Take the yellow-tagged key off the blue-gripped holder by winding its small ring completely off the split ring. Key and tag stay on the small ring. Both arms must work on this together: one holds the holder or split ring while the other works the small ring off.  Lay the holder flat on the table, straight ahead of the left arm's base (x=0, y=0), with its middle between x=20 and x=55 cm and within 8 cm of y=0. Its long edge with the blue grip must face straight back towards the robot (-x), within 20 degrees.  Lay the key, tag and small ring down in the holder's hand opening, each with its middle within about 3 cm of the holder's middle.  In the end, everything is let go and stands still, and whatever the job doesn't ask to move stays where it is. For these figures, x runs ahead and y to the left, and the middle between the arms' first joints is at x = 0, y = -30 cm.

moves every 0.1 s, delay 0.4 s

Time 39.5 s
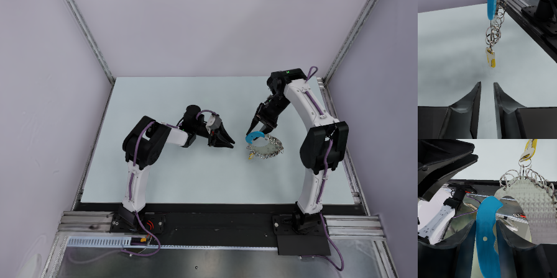C559 R533687362451584478580534451027 L520709367594503465465498406015

L507500491498507500500
L505500492498506500500
L503500494498505500500
L502501495498504501500
L502501495498503501500
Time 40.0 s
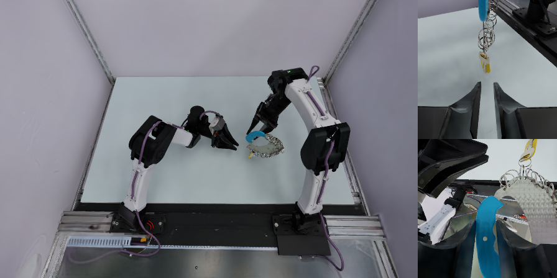C559 R533686362451585480580535452027 L523710364591501458458499409015

L502500496498503501500
L502501496498502501500
L501501497498502501500
L500503498
L500503500
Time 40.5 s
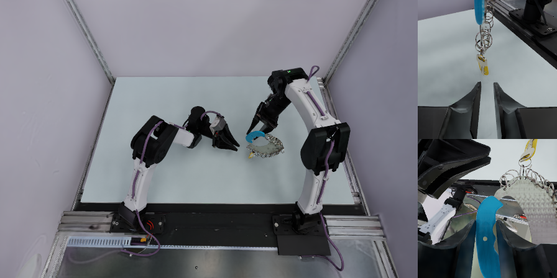C559 R533686362451585480580535452027 L524710364589500455455499411015

L500502500
hold
hold
hold
L504501500500497500495
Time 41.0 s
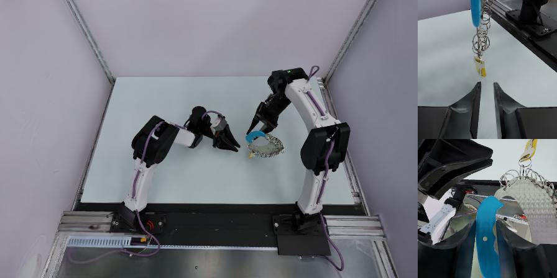C559 R533686362451585480580535452027 L524710363588500453453498412015

L509503499500494500495
L513505499500491500495
L515506498500490500500
L514508498500489500500
L512508500500488500500
L509506502500489500500
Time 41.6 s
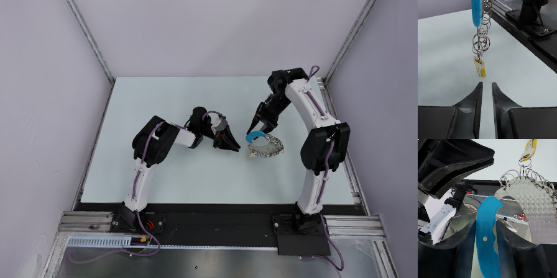C559 R533686362451585480580535452027 L525710362589500454454497411011

L508505502501491499500
L507503501501492499500
L507503500501493499500
L508504498501493500500
L505503498501494500500
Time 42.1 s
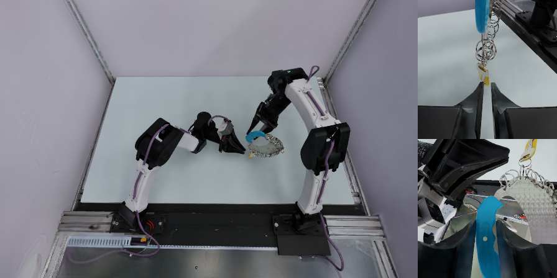C559 R533686362451585480580535452027 L531712361592501462462496408008

L502503500501495500500
L499503501501496499500
L498501502501497499500
L497501501501497499500
L497502501501497499500
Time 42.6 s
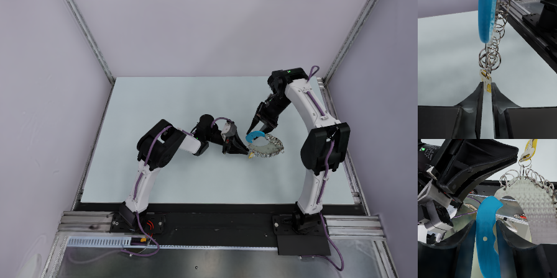C559 R533686362451585480580535452027 L534712360594501466466496406008

L497502501
L499499502
L499498502
L499498502
hold
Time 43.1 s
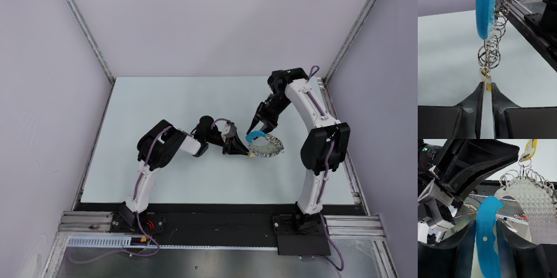C559 R533686362451585480580535452027 L534713360595501468468496405008

hold
hold
L501499500
L501498500
L502497501
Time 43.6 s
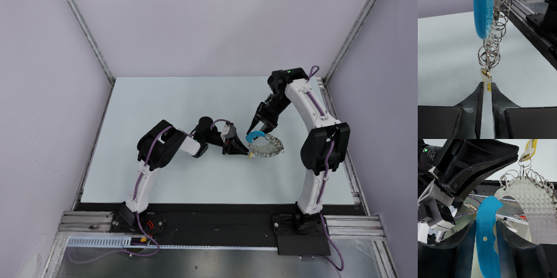C559 R533686362451585480580535452027 L534713360595500469469498405008

L502496502
L503496501
L504496501
L505496501
L506496501
L507496500
L507496500
L507496500
L507496500
L506496500
L506496500
L506496500
L505496500
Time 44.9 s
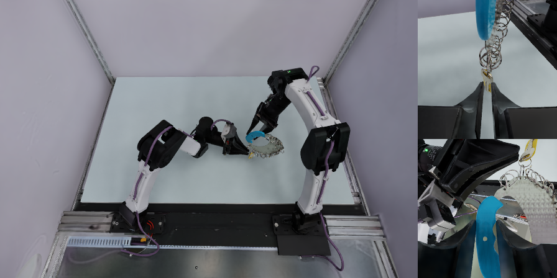C559 R533686362450584480580535452027 L534713360595500470470498405008

L504497501
hold
hold
hold
hold
hold
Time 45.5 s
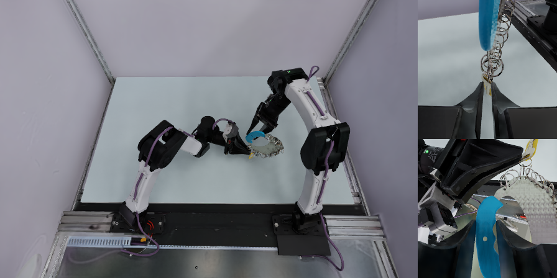C559 R533686362450584480580535452027 L536712360595500469469497405008

L498500501
L496500501
L496500502
L497500502
L497500502
L497500503
L498500503
L500500502
L501501501
L501501501
L501502501
L502503500
L502503500
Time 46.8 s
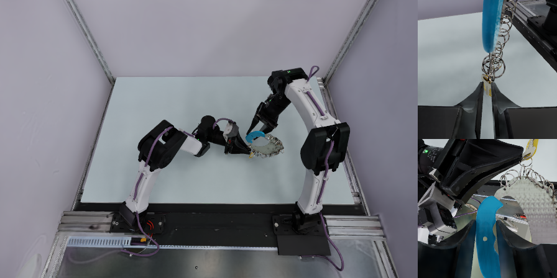C559 R533686362450584480580535452027 L536712360595500469469497405008

L501504500
L501504499
L501504500
L500505499
L500504499
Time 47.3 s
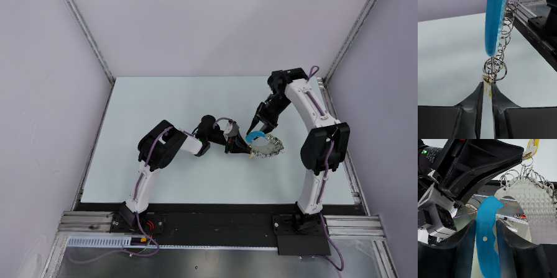C559 R533686362450584480580535452027 L537711361595500469469498405008

L500504499
L500503500
L500502500
hold
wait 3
L500499500
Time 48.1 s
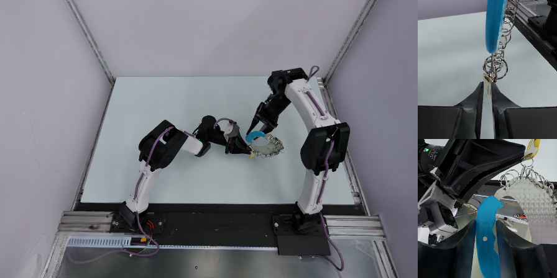C559 R533686362450584480580535452027 L537712361595501469469497405008

L500498500
L500497500
L500496500
L500496500
L500496500
L500495500
L500495500
L500495500
L500495500
L500495500
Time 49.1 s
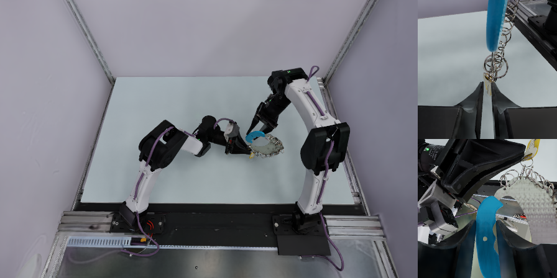C559 R533686362450584480580535452027 L537713361595501469469496405008

L500495500
L500495500
L500495500
L500495500
L500496500
L500496500
L500497500
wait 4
L500501500500500500492
L500501500500500500492
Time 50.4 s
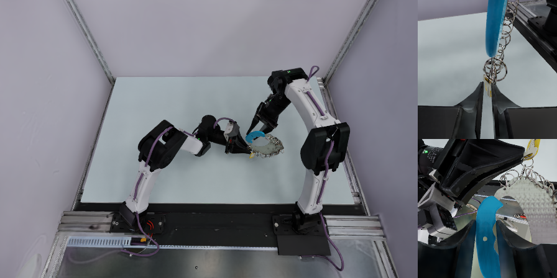C559 R533686362450584480580535452027 L537711361595501469469497405008

hold
hold
hold
hold
hold
hold
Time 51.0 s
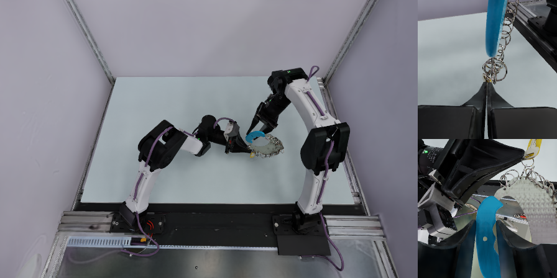C559 R533686362450584480580535452027 L537711361595501469469497405000

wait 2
L498501500
L495501500
L493501500
L491501501
L490499501500500500514
L491497500500500500507
L491495499500500500509
L490494499
L491496499
L492498500
L493499500
L493499500
L493499500
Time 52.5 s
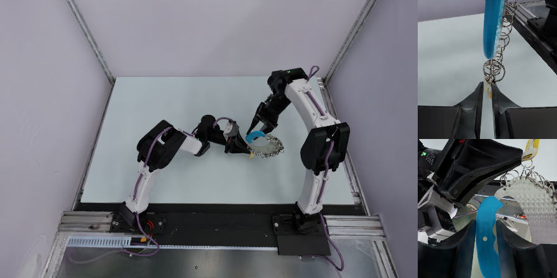C559 R533686362450584479580535452027 L536710360595500469470498405009

L494499500
L495501499
L498503499
L499504498
L500503499
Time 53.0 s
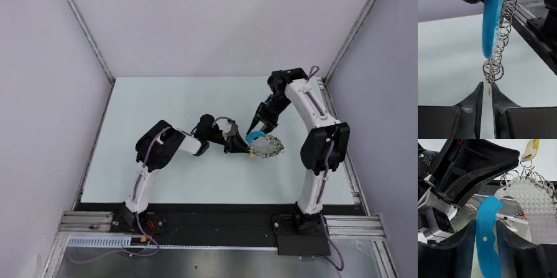C559 R533686362450584479580535452027 L535709361595500470470498405009

L500502500
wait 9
R502499498503496504490
R504498496505493508490
R505497494507490512490
R506494494510488514490
R507491495512487516490
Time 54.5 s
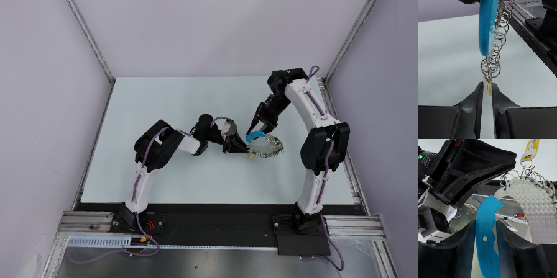C559 R533686362450584479580535452027 L534709360595500469469498405009

R507489496514486517490
R504487497513489514490
R504487497512489514490
R504486495511488515490
R504487494509491513490
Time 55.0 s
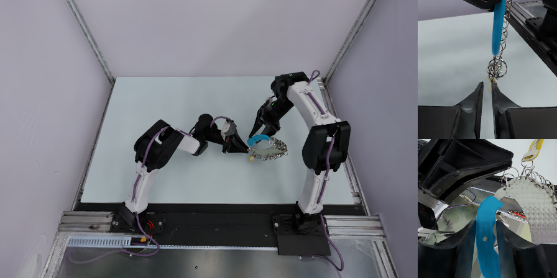C559 R535688360444579475580545461027 L534709361595501469469497405009

R503488494506494510490
R501489493503496507490
R499488493502497505490
R498488493501498504490
R498488494500499504490
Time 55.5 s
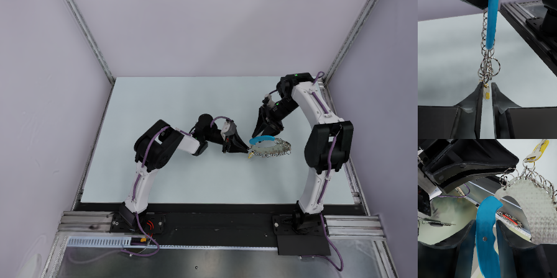C559 R537688361436573477577559476027 L534709361595501469470497405009

R498489495500500503490
R499491496
R500493497
R501494498
R501495498
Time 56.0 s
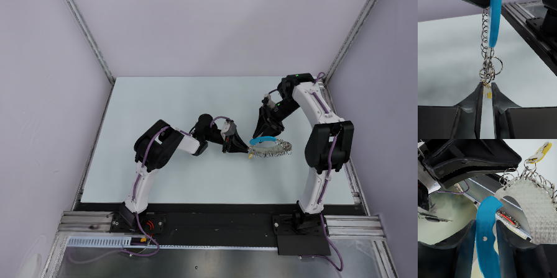C559 R537687360434571475575563480027 L534709361595500469469498405009

R501497499
hold
hold
hold
hold
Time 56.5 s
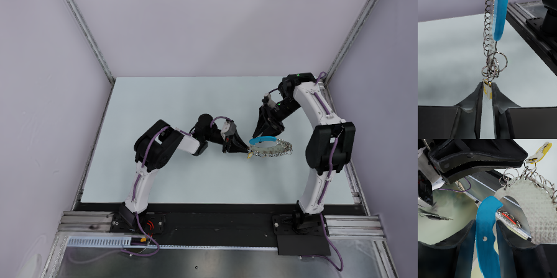C559 R537685359433570476574564480027 L534709361595500469469498405009

hold
hold
R501501498
R501501498
R501501498
R501501498
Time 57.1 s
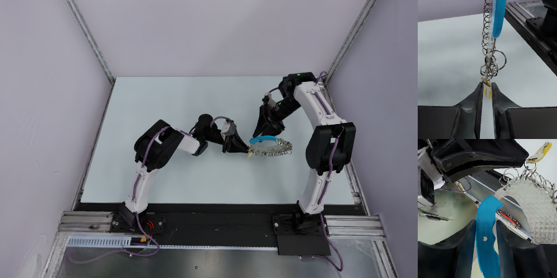C559 R537685359433570477574564481027 L534709361595500469469498405009

R501501498
R501501498
R501501498
R501501498
R501501498
R501501498
R501501498
R501501498
R500501498
R500501498
R500501498
R500501498
hold
R500500498
hold
R500500498
L501499500
L502498499
L503498499
L503499499
L503499499
L504499498
L503499498
L503500497
L503500497
L503500497
L503500497
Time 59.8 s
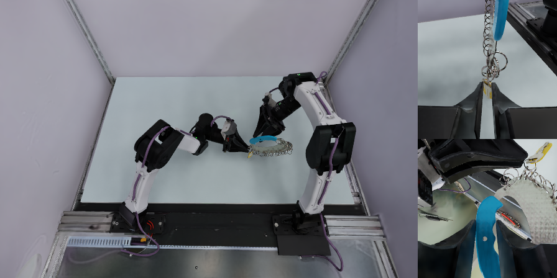C559 R537685359433571477574564481027 L534709361595500469470498405009

L502500498
hold
hold
hold
hold
hold
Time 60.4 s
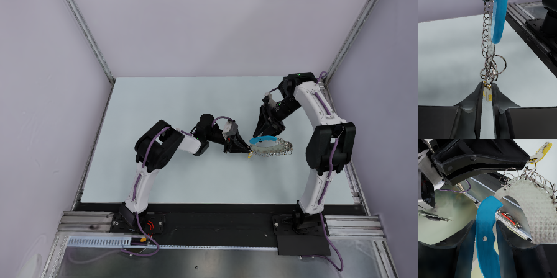C559 R537685359433571477574564481027 L535709360595500469469497405009

hold
L499500501500500500490
L499500501500500500490
L499500500500500500495
L499500500
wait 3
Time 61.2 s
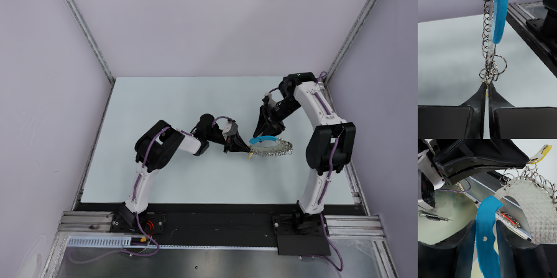C559 R537685359433571477574564481027 L535709360595500469469497405002

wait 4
R501499500499500501490 L500499501494500504499
R501499501499501502490 L500499502488500507499
R501499502 L499498503482500511499
R501498503500501504490 L499498503479499513499
R501498503500501505490 L498498502477498515499
R500498504500501506490 L497497502476498516499
R499498504500501507490 L496497502476497516499
R498497504501502508490 L495496502476496516499
R498497504501502508490 L494496503476495516499
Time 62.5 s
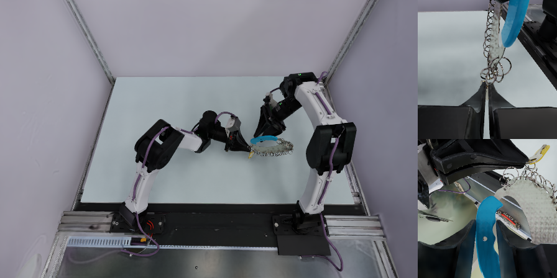C559 R538685360433571477574564480027 L536709361595504469470483406002

R498496506502502509490 L494495503477494516499
R497495508503502509490 L494494505478493516499
R497495508504502509490 L494494505478493517499
R497496507504502510490 L493495505478492517499
R497497508505502510490 L492495505479492517499
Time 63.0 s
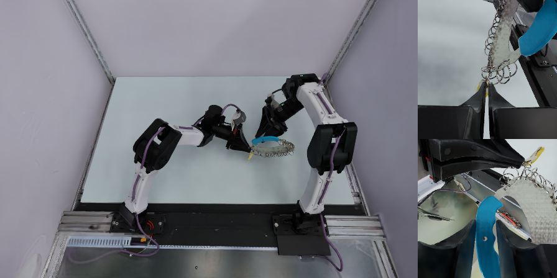C559 R540686359432570477573565479027 L536710361594512468476455414002

R497497509506502510490 L492496504479492517499
R497496510507502509490 L492496505480491517499
R497496511508502509490 L493496505480490517499
R497497512509502509490 L493498504480490517499
R498497512510502509490 L493499504481490517499
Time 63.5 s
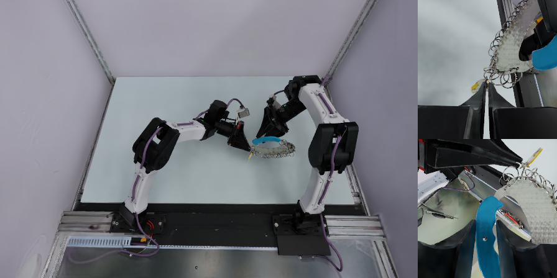C559 R540686359428566478570568477027 L536709362592522469492433427002

R498498512511503509490 L493499504481489517499
R498498513512503509490 L493500504482489518499
R498498514514503509490 L493502504482488518499
R498497516517502509490 L494503504482488518499
R498496517518502509490 L494505504483487518499
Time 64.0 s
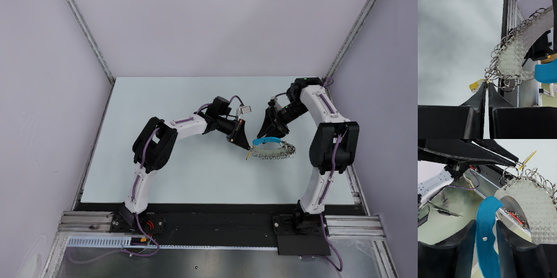C559 R541686359425562478566570473027 L535708363590534472512419443002

R498498518519502509490 L495506504483487518499
R498499518519502508490 L495506505484486519499
R498501518519503508490 L496506505485486519499
R499501518519503507490 L496506505486485519499
R499501518519502507490 L496505504488487516499
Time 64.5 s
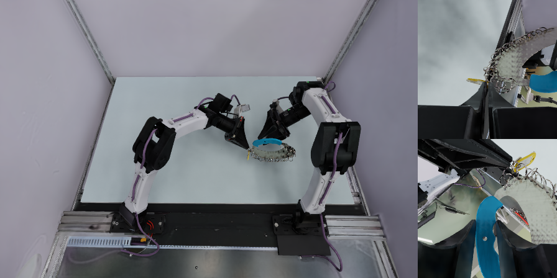C559 R541687358420557479561574470027 L533707363585545474535414463002

R499501518519502506490 L496505505491489514499
R499500518519501504490 L497505505494492509499
R499500518519501503490 L498505505497495506499
R499500518518500502490 L499504505499496503499
R499500518518500502490 L500503505500497502499
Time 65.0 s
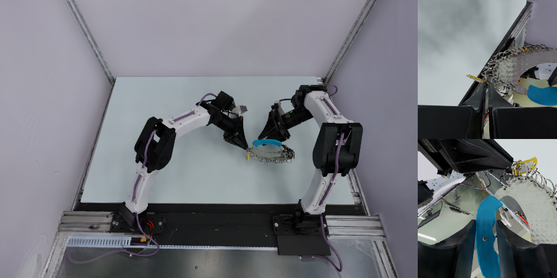C559 R541687358416552483555578469027 L532708363578558477555418483002

R499500518517500502490 L500503505
R499501517516500502490 L500502504
R499502516513500502490 L500502504
R499503515511500502490 L500502503
R499503513509501502490 L500501503
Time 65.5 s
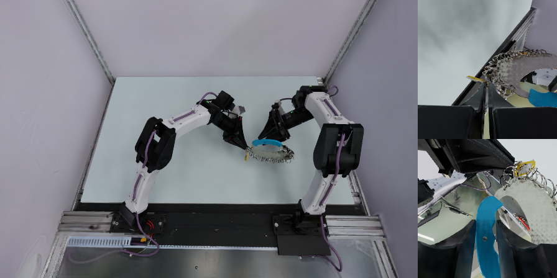C559 R541687358416552485554579471027 L531708363576561478561421490002

R499503511507501502490 L501501502
R500502508505500501490
R500502504
R501501502 L500497500
L500497499
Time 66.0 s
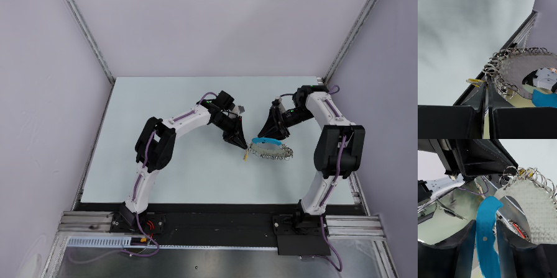C559 R541687361415552489553582479027 L531709364575563479562422490002

L501498499
L501498498
L501498498
L501498498
L500498498
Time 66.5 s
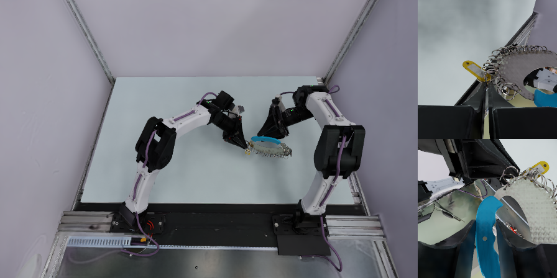C559 R541687362415551491552583482027 L531709364575563480562422490002

L500498498
L500498498
L500498499
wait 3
R500502499
R500502499
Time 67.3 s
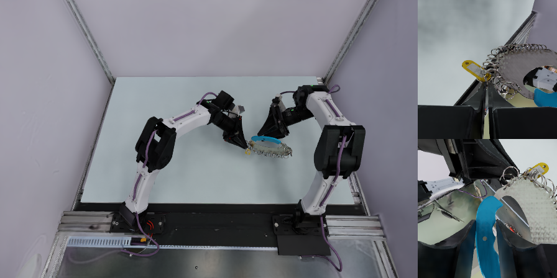C559 R541687362415551492552584482027 L531709364576562479561422490002

R500502500
R500502500
R500502500
R500502500
L500500500500500501514
L500500500500500501511
L500500500500500500509
L502499499
L502499499
L502499499
hold
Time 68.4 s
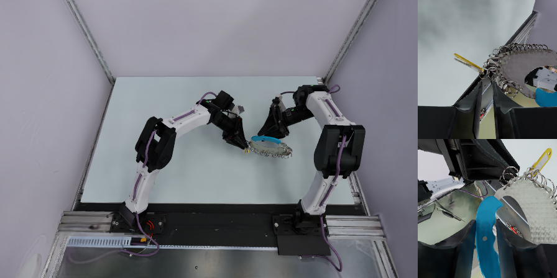C559 R541687362415551491552583481027 L531709364575562479562422491012

hold
L497496501
L493492503
L489489503
L486486503
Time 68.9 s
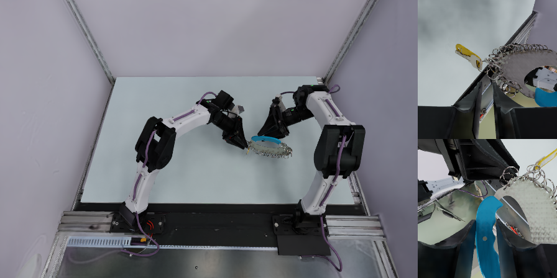C559 R541687362415551491552583481027 L531709364575563479562422491012

L487487502
L490487500
L494487498
L496486497
L497487497
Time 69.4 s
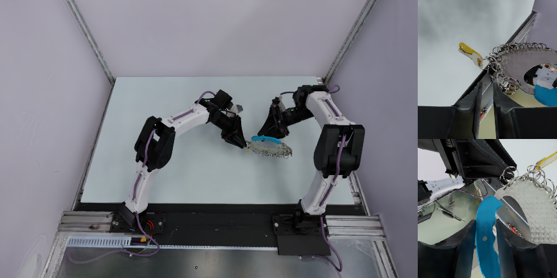C559 R541687362415551491552583481027 L529709365576562479562422491012

L497488499
L498492500
L499498501
L499504501
L500506501
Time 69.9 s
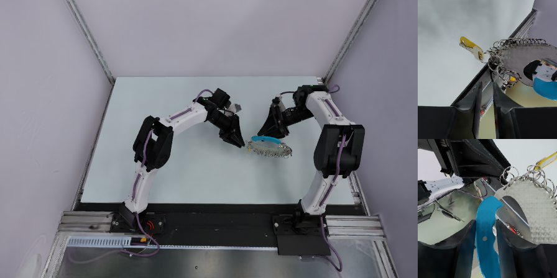C559 R541687362415551491552583482027 L527707365575562478562422491012

L500505500
L500505500
L500505500
L500505500
L500505500
L500505500
L500505500
L501506502505504496500
L501506504511507492500
L502507505516510487500
L502507505518511485500
L503502506521511482500
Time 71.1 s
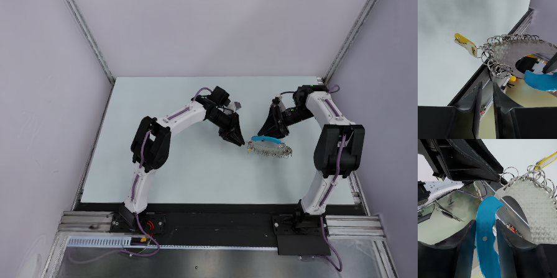C559 R541687362415551491552583482027 L527704365576561479561421490012

L505496507524512480500
L506491507526512479500
L506486507528512478500
L506484506529511478500
L506484506530510479500
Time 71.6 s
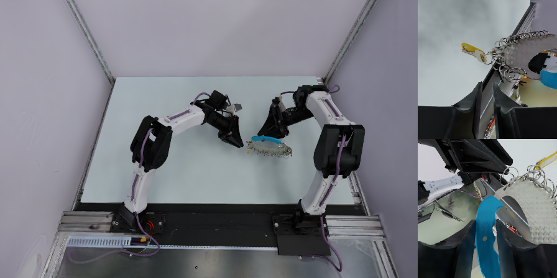C559 R541687362415551491552583482027 L527710366581555479550417474012

L506484506530509480500
L506485506531509480500
L506485505532508481500
L505485504532507481500
L505485504533506481500
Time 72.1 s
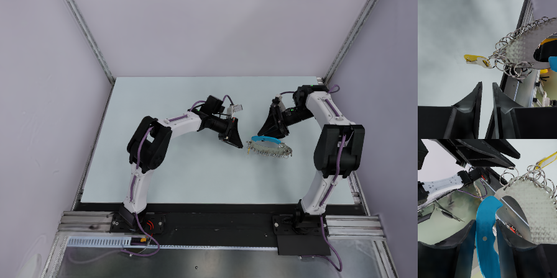C559 R541687362415551491552583482027 L528712367588544482530419449012

L505484503533505481500
L506483503533505481500
L506483502534504481500
L507482501534504481500
L506481500534503481500
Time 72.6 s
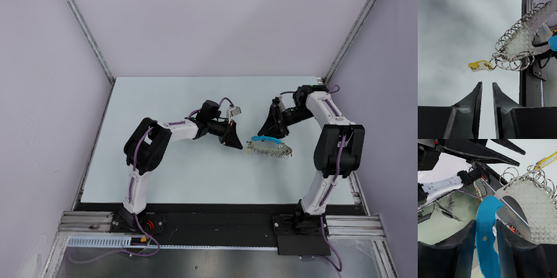C559 R541687362415551491552583482027 L528713367593533485512433426012

L506480500534502481500
L506481499534502481500
L507483497534501481500
L507485495533500482500
L507490494525500486500
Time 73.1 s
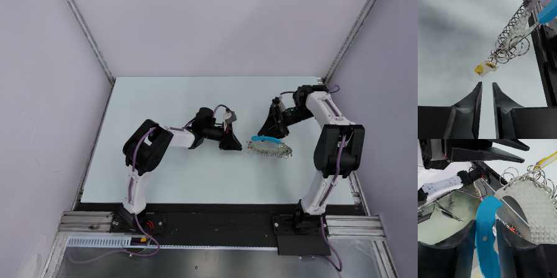C559 R541687362415551491552583482027 L528714367597520490500458409012

L506496496518499490500
L505498499511498494500
L504500500507498496500
L503502499504498498500
L503505498
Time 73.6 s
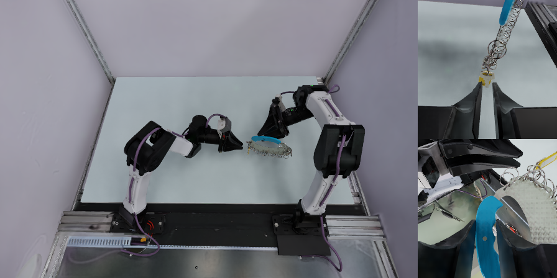C559 R541687362415551491552583482027 L528710366600505492492490401012

L502506498
L502505499
L501502501
hold
hold
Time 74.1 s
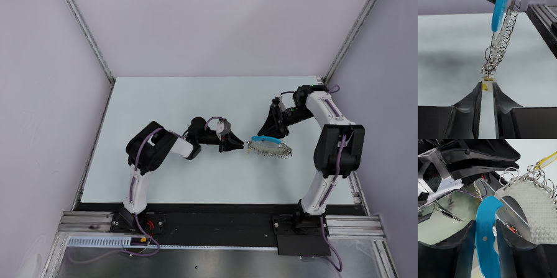C559 R541687362415551491552583482027 L529708366600501492492498400012

hold
hold
hold
L501500499
L503500499
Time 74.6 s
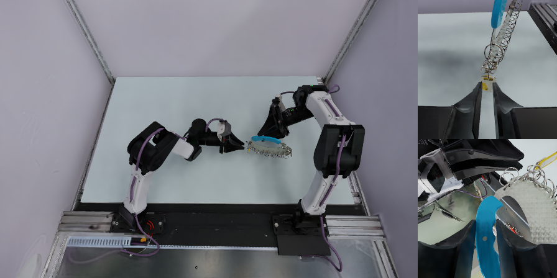C559 R541687362415551491552583482027 L530709366600501493493498400012

L505500498
L506500498
L507501499499500500495
L507501501499500500495
L506500502
L505498503
L504496504
L504495504
